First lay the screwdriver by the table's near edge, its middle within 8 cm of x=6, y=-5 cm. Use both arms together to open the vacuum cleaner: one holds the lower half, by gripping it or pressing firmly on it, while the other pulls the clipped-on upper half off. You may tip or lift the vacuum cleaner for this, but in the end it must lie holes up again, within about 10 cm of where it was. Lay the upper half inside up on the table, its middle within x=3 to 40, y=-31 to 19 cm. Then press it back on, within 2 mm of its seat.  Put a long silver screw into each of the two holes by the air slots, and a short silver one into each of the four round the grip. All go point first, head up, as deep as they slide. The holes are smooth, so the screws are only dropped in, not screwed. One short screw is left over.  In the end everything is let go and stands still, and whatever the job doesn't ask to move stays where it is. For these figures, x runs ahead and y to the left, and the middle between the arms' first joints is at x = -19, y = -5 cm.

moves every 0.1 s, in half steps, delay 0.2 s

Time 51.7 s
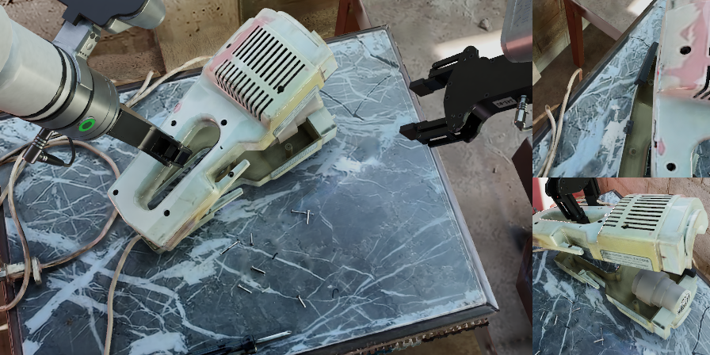C568 R532665333440579515525500597045e604633284 L474672326527594520578491438033e431612266

L489502511500512516490
L497508506499506508490
L493516505499506506490
L493516505
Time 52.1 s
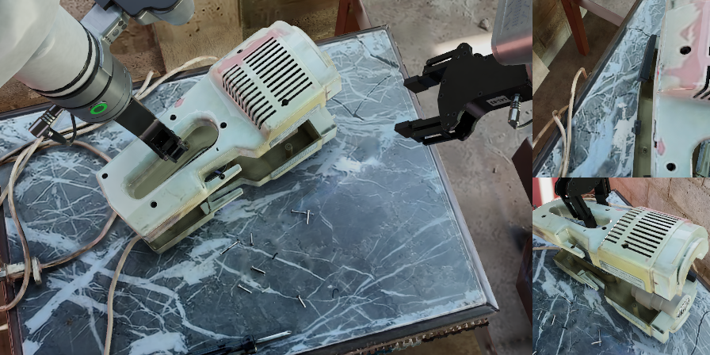C568 R532665333441579515525500597045e603632285 L472673328519597517570499428033e438609268

L493512505500502504490
L494512503499502506490
L496512504500502504490
L495512506500504504490
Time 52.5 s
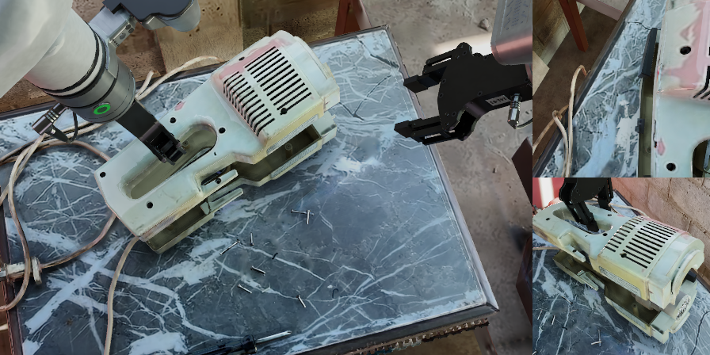C568 R532665333441579515525500597045e603632285 L472676329516597516568500427033e440609269

L491510505
L496504502
L496502502
L494502501
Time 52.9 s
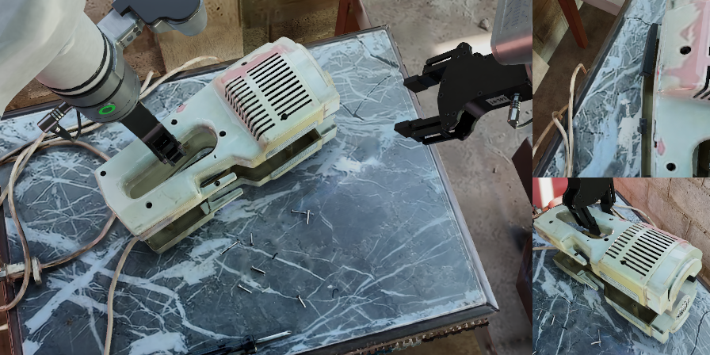C568 R532665333441579515525500597045e603632285 L472677329516598515566501425033e442609269

L494502501
L494500501
L496500500
hold
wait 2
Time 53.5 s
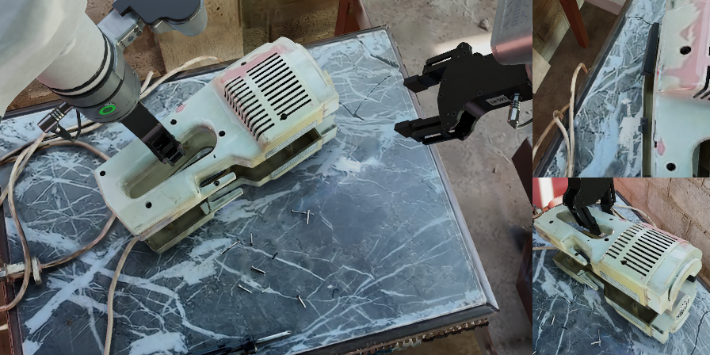C568 R532665333441579515525500597045e603632285 L472677330515598515566501425033e442609269

L500514502502498502490
L502528502504496504490
L504534500
L504534500502500502490
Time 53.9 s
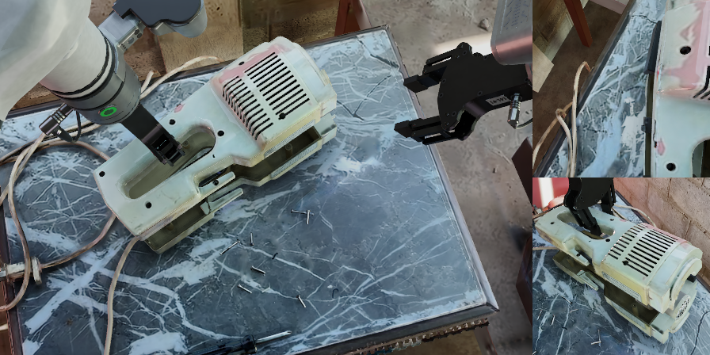C568 R532665333441579515525500597045e603632285 L471680330513598517568504427033e441611269

L502522500
L504518500
L502518502
L502520500
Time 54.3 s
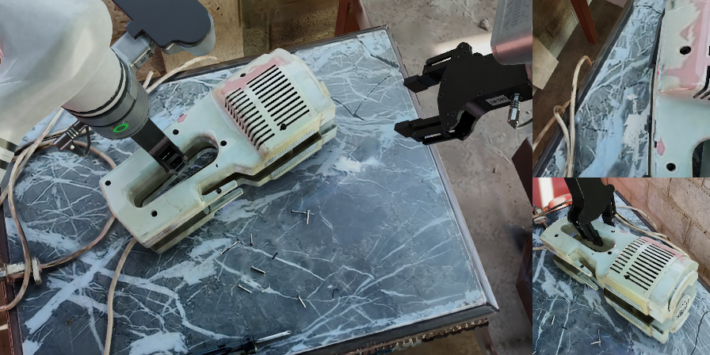C568 R532665333441579515525500597045e603632285 L471685330512598518568505427033e439614269

L502514500
L502514500
L500516500502500502490
L500512500
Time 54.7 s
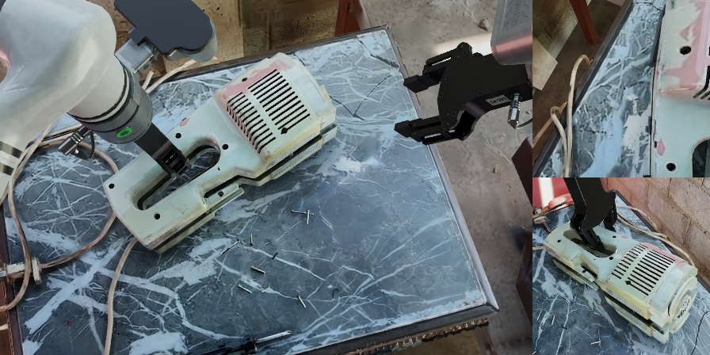C568 R532665333441579515525500597045e603632285 L472687330513598518568505427033e439616269

L500508500
L500508500
L502510500
L502510500
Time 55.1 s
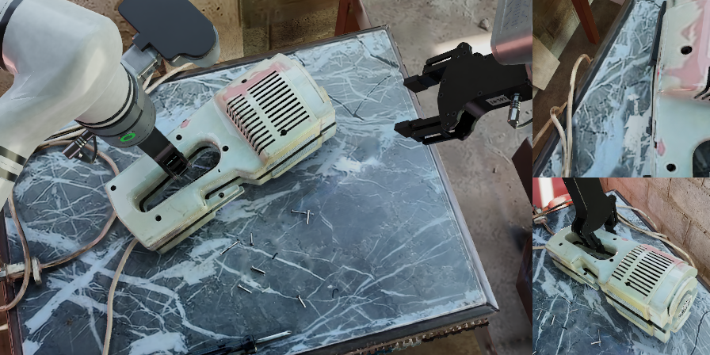C568 R532665333441579515525500597045e603632285 L472689331511598519568506427033e439617269

L502506500
L500506498
L500504498
L498504498
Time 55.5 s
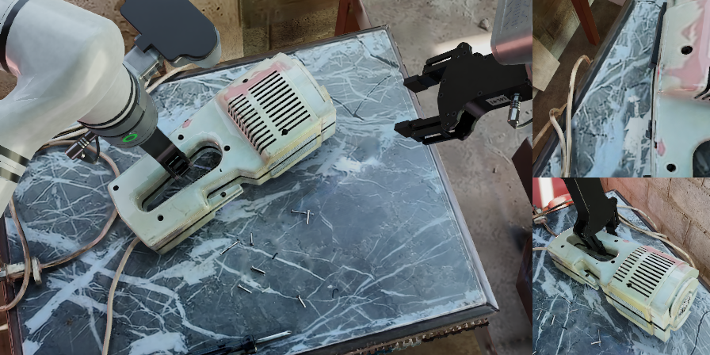C568 R532665333441579515525500597045e603632285 L472690331512597519568506427033e439617269

L498504498
L498502498
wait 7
L498490498
L498478496498500500490
L498462496
L502452500
L502444502
L504440502
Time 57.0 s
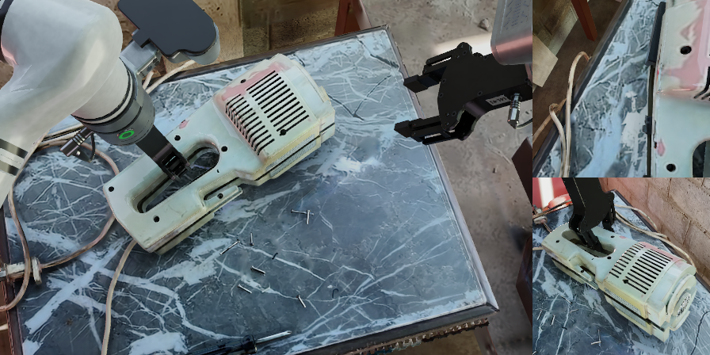C568 R532665333441579515525500597045e603632285 L471685329510598517568505427033e440614269

L506458505
L508480505
L508490503
L508492503
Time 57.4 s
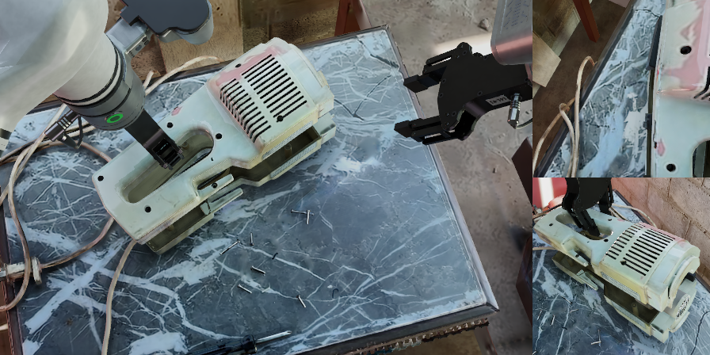C568 R532665333441579515525500597045e603632285 L470679329510598517568506427033e440610269

L508492505
L508492505
L506494505
L504496502
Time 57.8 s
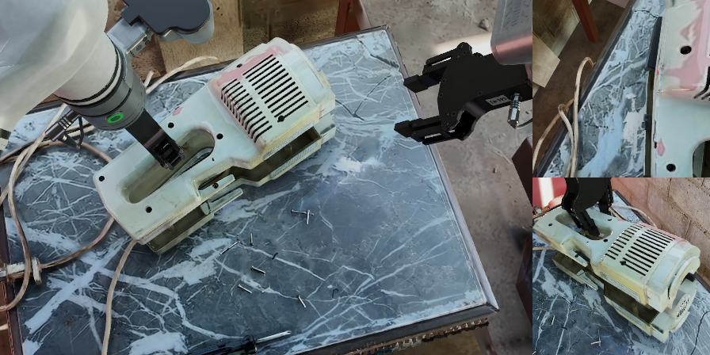C568 R532665333441579515525500597045e603632285 L471678329511598517568505427033e440610269

hold
hold
hold
hold
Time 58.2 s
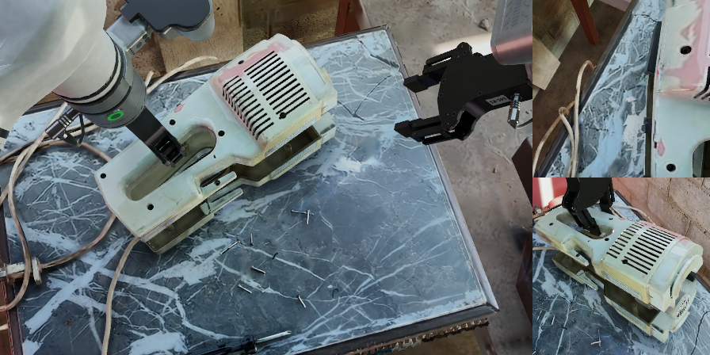C568 R532665333441579515525500597045e603632285 L471678330512598518568505427033e441610269

L502512500498500502490
L502526500495500506490
L502534500497500506490
L502534500
L498524498
L496522498
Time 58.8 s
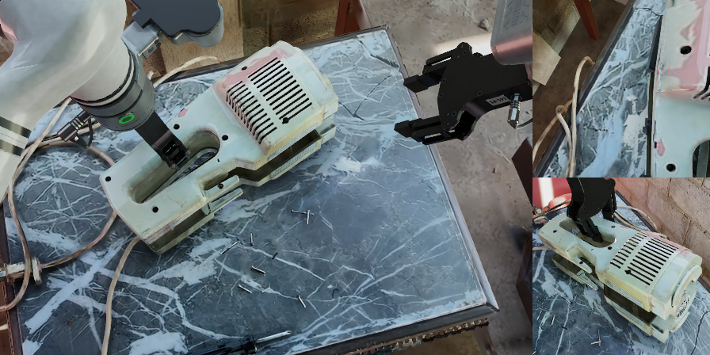C568 R532665333441579515525500597045e603632285 L472683330509598517568506427033e443612269

L498522500
L498522500
L498516500
L498516500
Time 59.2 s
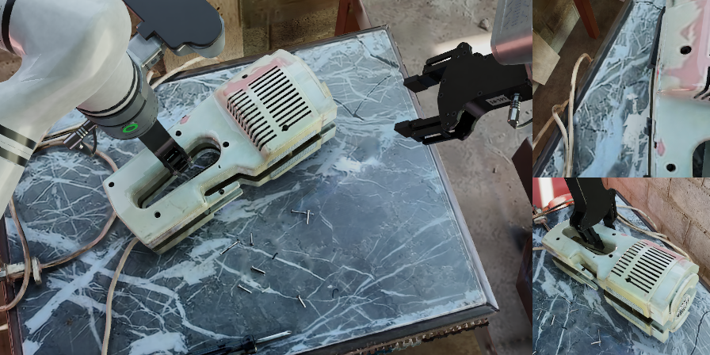C568 R532665333441579515525500597045e603632285 L472686330509598517568506427033e442614269

L496518500500500502490
L498512498
L500508498
L498508500
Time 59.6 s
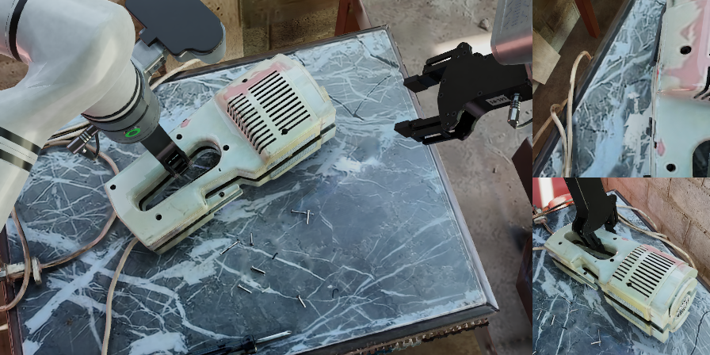C568 R532665333441579515525500597045e603632285 L472688330509598517568506427033e442615269

L498510500502500502490
L498510500
L498508498
L496506498
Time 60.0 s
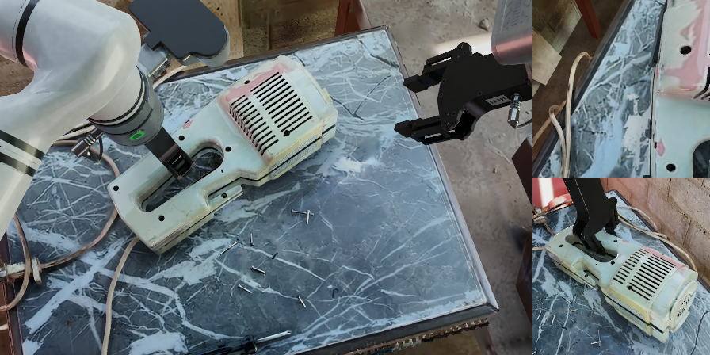C568 R532665333441579515525500597045e603632285 L472689331509598518568507427033e442616269

L496506498
L496506498
L496506498
L498506498
L498504498
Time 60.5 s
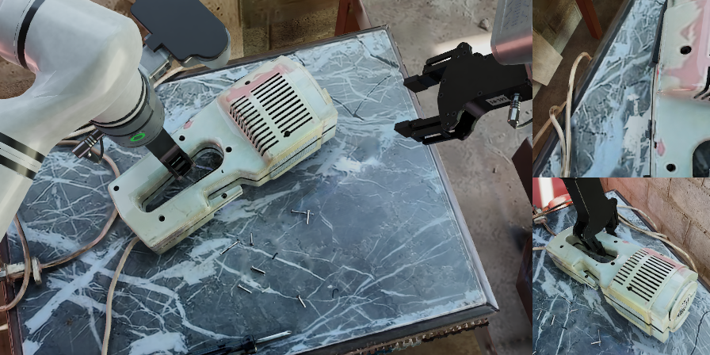C568 R532665333441579515525500597045e603632285 L472690331508598518568508427033e441616269

hold
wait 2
L500504496
L500506496
L499506494502500502490
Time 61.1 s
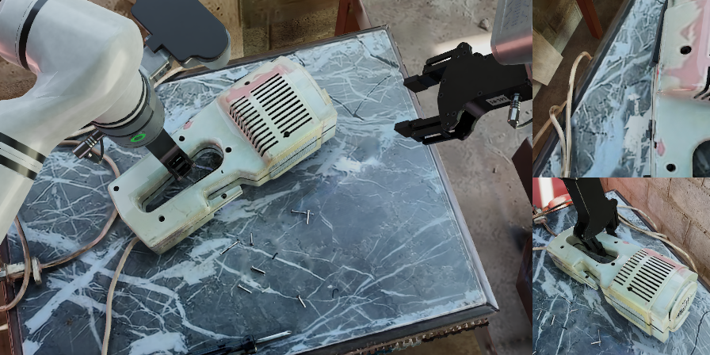C568 R532665333441579515525500597045e603632285 L472690331508598518568508427033e441617269

L499508494
L500508496
L502508498
L500508496
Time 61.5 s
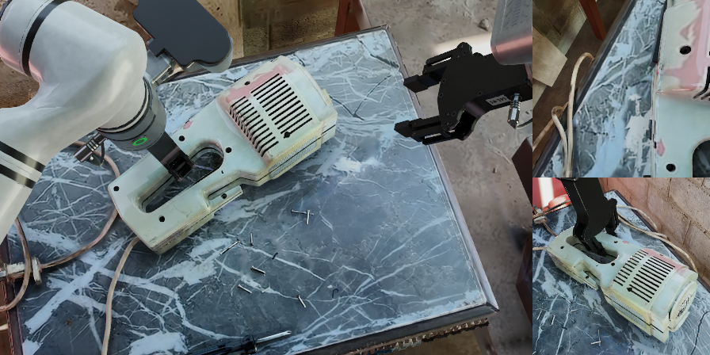C568 R532665333441579515525500597045e603632285 L472690331507598520568510427033e440617269

L501508494496500500490
L500504496
L500500496496500500490
L502496496494502497490
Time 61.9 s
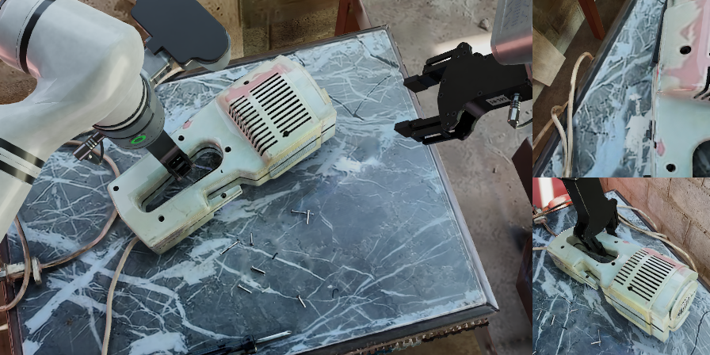C568 R532665333441579515525500597045e603632285 L472690331508598519568508428033e441617269

L502492498
L504492498
L506494499
L506494501
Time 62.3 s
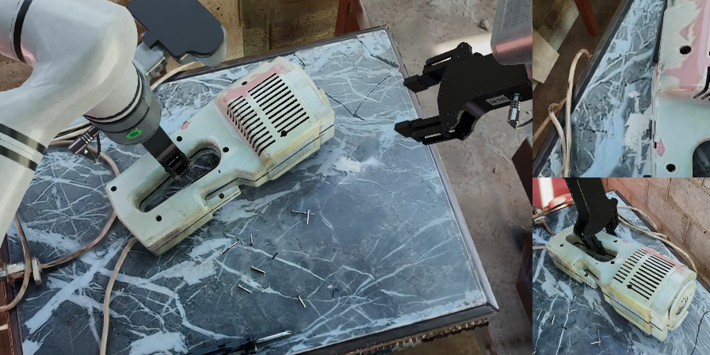C568 R532665333441579515525500597045e603632285 L471690331509598516568506427033e443616270

L506494501
L506494501
L506496501
L504496500
L502496502
hold
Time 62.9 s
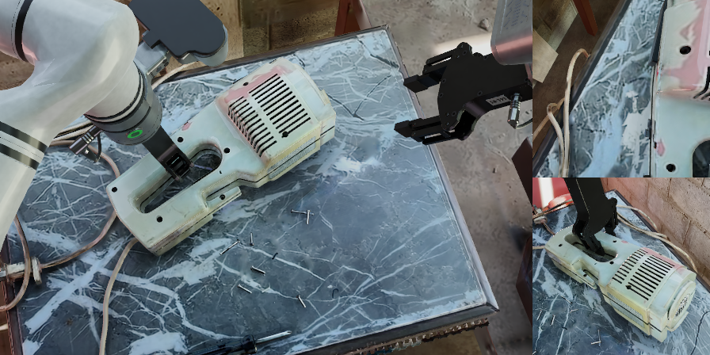C568 R532665333441579515525500597045e603632285 L472689330509598516568506427033e443615270

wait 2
L500488502
L498478500
L498466498
L496460496
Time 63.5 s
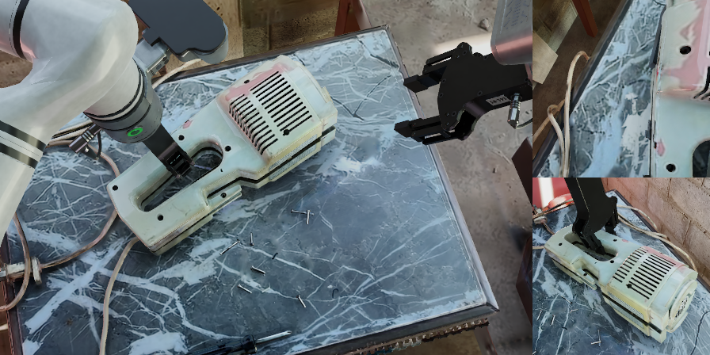C568 R532665333441579515525500597045e603632285 L472687330509598516568506427033e443614270

L496454498
L494452497
L496468498
L498488498
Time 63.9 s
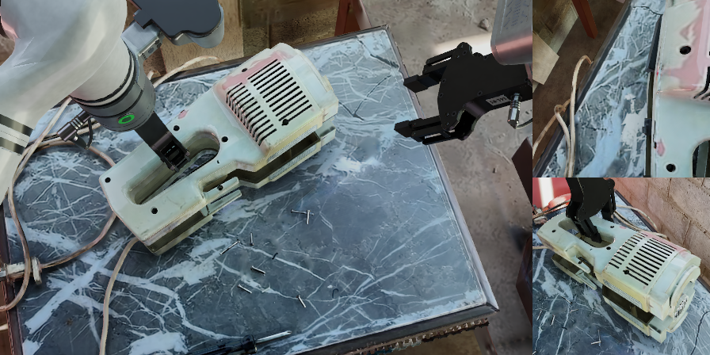C568 R532665333441579515525500597045e603632285 L471679330509598516568506427033e443610269

hold
hold
hold
hold
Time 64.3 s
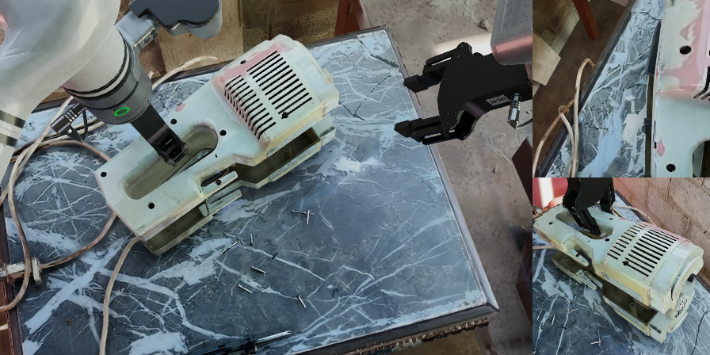C568 R532665333441579515525500597045e603632285 L471677329509598516568506427033e443609269

L500514500500500502490
L500528500
L500536500500502502490
L498536502
L500524502
L500520500
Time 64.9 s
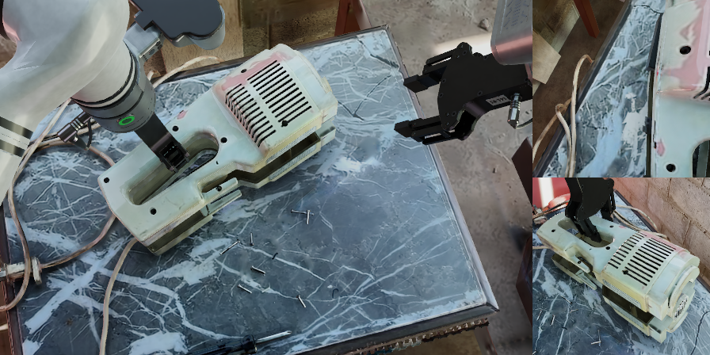C568 R532665333441579515525500597045e603632285 L471683330508598516567506426033e443612269

L500520502
L498522500
L500516500
L500514500502502502490
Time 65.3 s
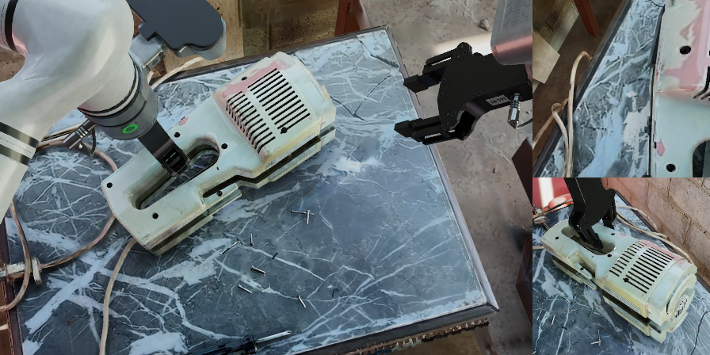C568 R532665333441579515525500597045e603632285 L471686330508598516567506426033e442614269

L500514502
L500512500
L500508502
L502508502
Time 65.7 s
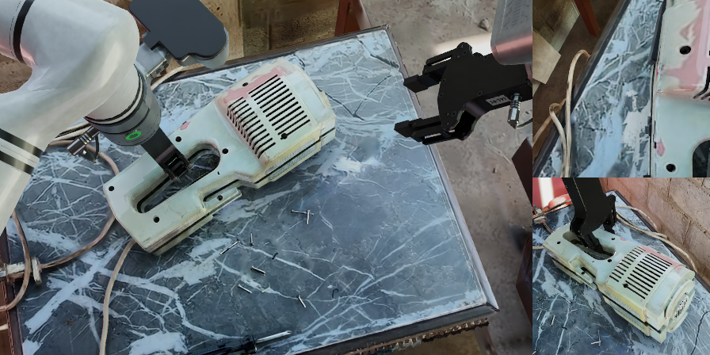C568 R532665333441579515525500597045e603632285 L471689330508598517567507426033e442615269

L502508502502498500490
L500508500
L498508500
L498506500
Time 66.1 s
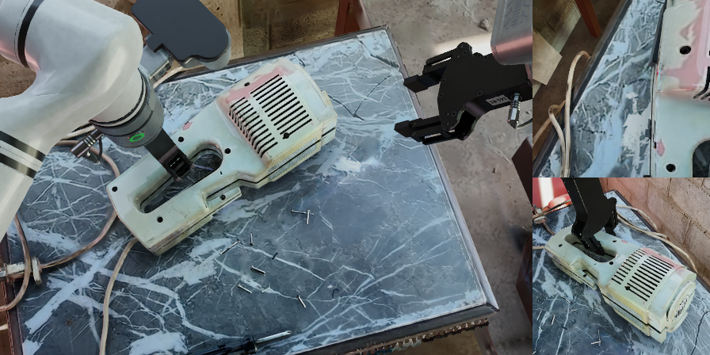C568 R532665333441579515525500597045e603632285 L472689330508598518567508426033e441616269

L498504498
L498504498
L498504498
hold
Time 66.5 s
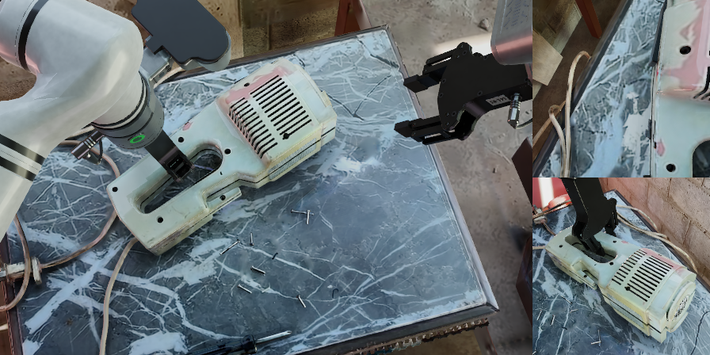C568 R532665333441579515525500597045e603632285 L472690330508598518567508427033e441617269

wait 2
L500504498
L500506496500500502490
L500506496
L499508494502500502490
L500508496
L502508500
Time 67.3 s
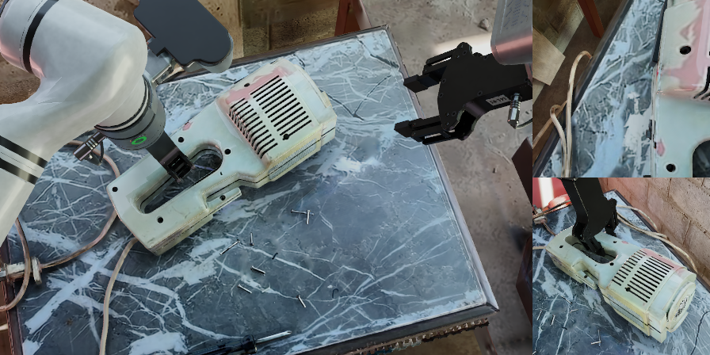C568 R532665333441579515525500597045e603632285 L472690330506598520567510427033e441617269

L500508498
L500508496496502500490
L500504496
L502500496496500498490
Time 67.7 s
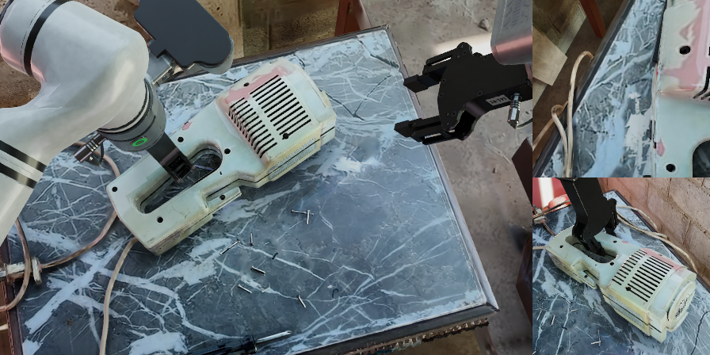C568 R532665333441579515525500597045e603632285 L472690331507598519567510427033e441617269

L502496496
L502492498494500497490
L502492498
L504494498
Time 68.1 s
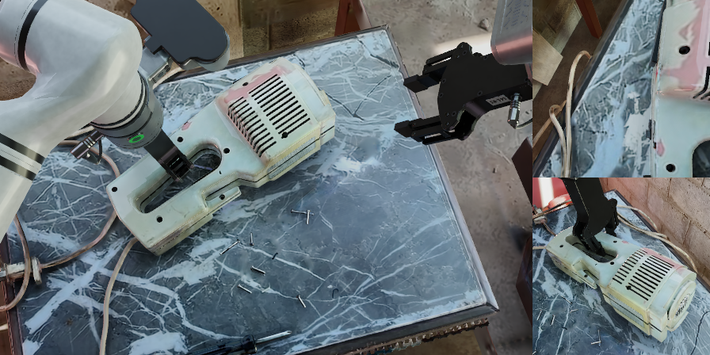C568 R532665333441579515525500597045e603632285 L471690330508598517567507426033e442616269

L506496499
L506496501
L506496501
L504496500
L504496500
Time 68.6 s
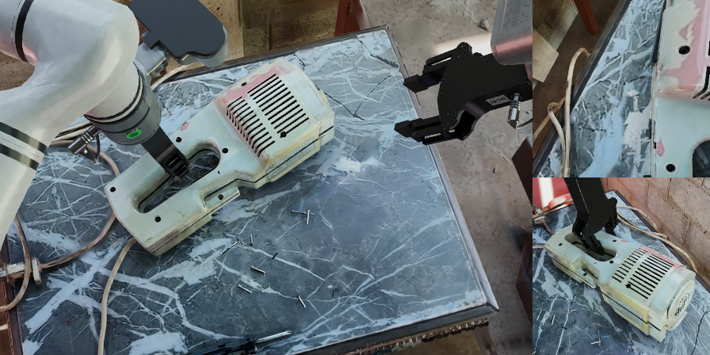C568 R532665333441579515525500597045e603632285 L471690330508598516567506426033e443615270

L504496502
L502498502
hold
hold
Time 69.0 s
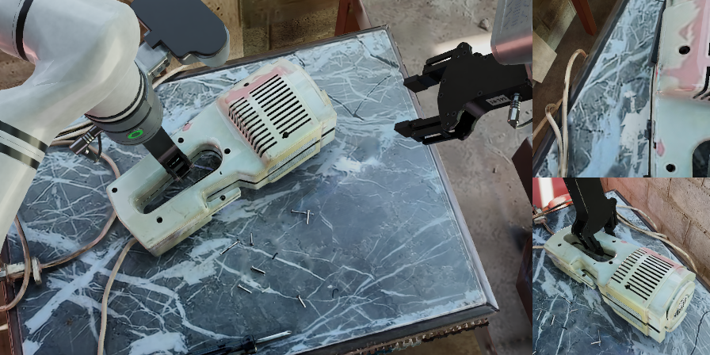C568 R532665333441579515525500597045e603632285 L472689330509598516567506426033e443615270

hold
hold
L496490500502500502490
L494478497
L494466497
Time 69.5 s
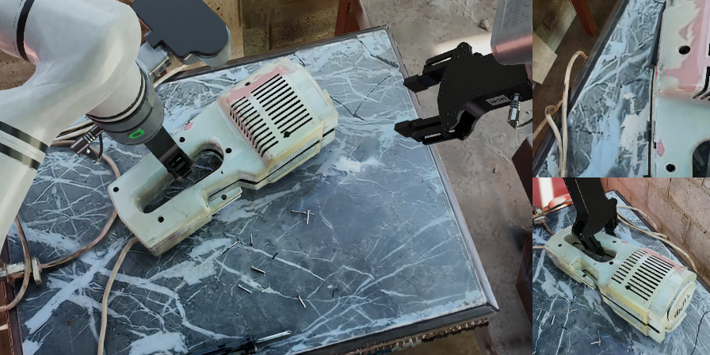C568 R532665333441579515525500597045e603632285 L472689330508598516567506426033e443615270

L496458498
L498452498
L498452496
L500470498
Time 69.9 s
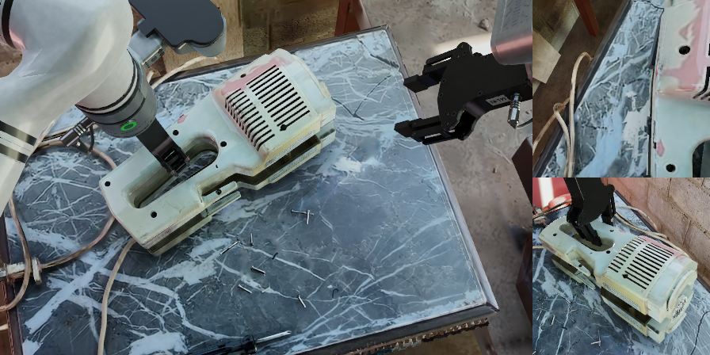C568 R532665333441579515525500597045e603632285 L471682329508598516567507426033e442612269

L500488500
hold
hold
hold
